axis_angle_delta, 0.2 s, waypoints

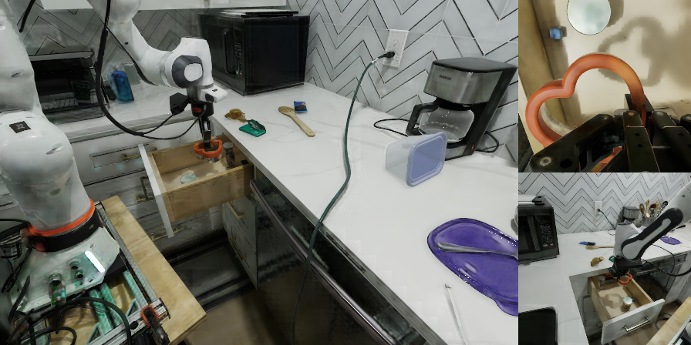R 458 145 -38, -2 -1 -100, 42 91 -1, 7. Camera 37 -609 404, 55 62 -56, 74 -67 -1

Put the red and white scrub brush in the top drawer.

position: 0.8 2.5 -6.3; rotation: 0.24 -0.84 -0.49 1.2; gripper: 0.0
